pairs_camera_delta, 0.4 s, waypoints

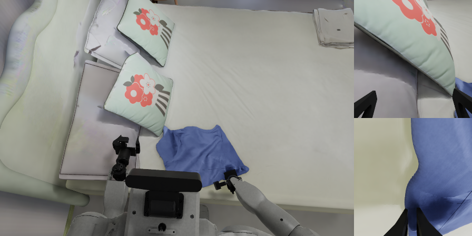R 314 345 1389, 14 10 99, -33 -93 14, 10. L -251 105 1267, 8 -70 71, 100 9 -2, 89. Camera 1434, 1 -41 -91

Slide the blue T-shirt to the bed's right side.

R: position x=+3 y=-17 z=-29 rotation rx=+0.6 ry=+0.5 rz=-0.3 grip=-10 | L: position x=+1 y=+1 z=+2
